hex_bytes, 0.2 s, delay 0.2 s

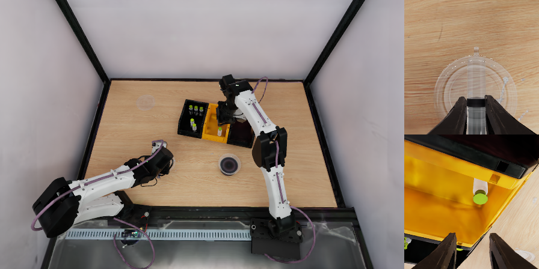R 83 851 548, -28 96 3, 12 7 -99, 29. L -172 905 380, 8 80 60, 99 0 -13, 15. Camera 968, 0 87 49, 100 0 0

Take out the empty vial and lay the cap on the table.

7FD808800800800800B167EF80F7FE7F77FC81DFFF
